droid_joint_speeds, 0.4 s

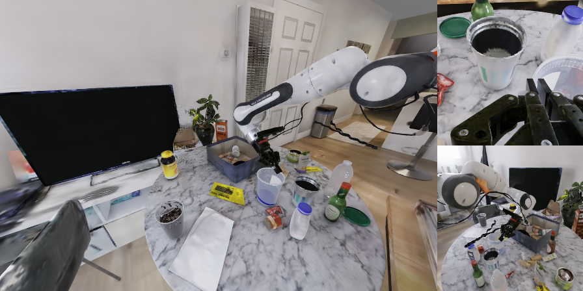R joints -6 61 1 -60 7 68 3, 520 -9 141, -80 19 -57, 18 98 6, 9. Camera 331 531 529, 65 -61 -45, -69 -72 -3

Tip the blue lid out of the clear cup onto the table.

[0.23, -0.49, -0.01, -0.56, -0.13, 0.31, 0.09, 1.00]
